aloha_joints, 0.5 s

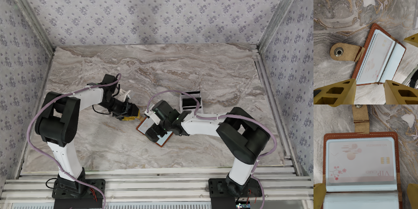R joints 49 100 51 -9 0 -1, 260 -2 32, 34 40 -85, 78 -63 1, 91. L joints -18 108 63 -36 44 -13, 295 93 53, -11 -69 -71, -10 -71 70, 29. Camera -166 -7 970, 50 0 -87, 0 -100 -1
[-0.322, 1.889, 1.094, -0.631, 0.774, -0.219, 0.31, 0.862, 1.754, 0.886, -0.149, -0.005, -0.019, 0.98]

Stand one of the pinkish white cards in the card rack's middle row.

[-0.320, 1.868, 1.093, -0.655, 0.770, -0.225, 0.30, 0.867, 1.799, 0.917, -0.154, -0.026, -0.039, 0.97]
